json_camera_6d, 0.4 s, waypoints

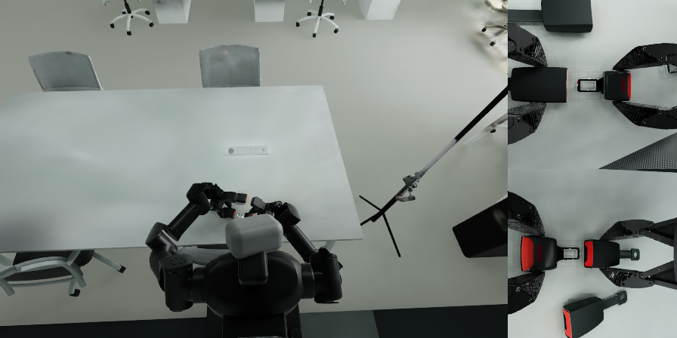R -31 269 1484, -62 27 74, 27 -81 52, 49. L -143 243 1502, 32 59 74, -29 81 -51, 48. Camera 1428, 0 -53 -85
{"right": {"position": [-0.031, 0.269, 1.484], "rotation": [-0.737, -0.521, -0.430, 0.270, -0.811, 0.519], "gripper": 0.049}, "left": {"position": [-0.143, 0.243, 1.502], "rotation": [0.901, 0.049, -0.431, -0.289, 0.808, -0.513], "gripper": 0.048}}

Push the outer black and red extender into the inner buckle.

{"right": {"position": [-0.033, 0.270, 1.482], "rotation": [-0.738, -0.523, -0.427, 0.280, -0.812, 0.511], "gripper": 0.005}, "left": {"position": [-0.143, 0.243, 1.502], "rotation": [0.901, 0.048, -0.431, -0.289, 0.808, -0.514], "gripper": 0.004}}
